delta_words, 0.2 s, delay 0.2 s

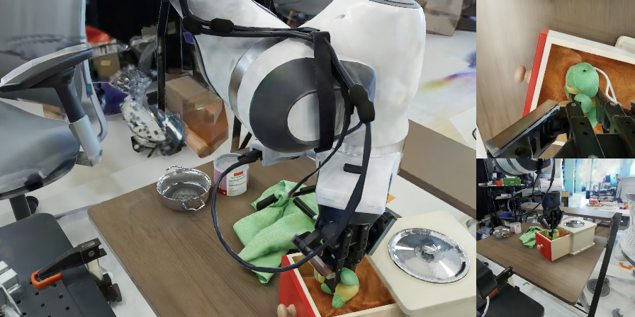R 126 449 423, 0 100 1, 88 -1 48, 19. Camera 546, 0 54 84, 100 0 0

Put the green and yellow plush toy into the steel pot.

R left 3 up 58 near 2 tipaway 0 close 19
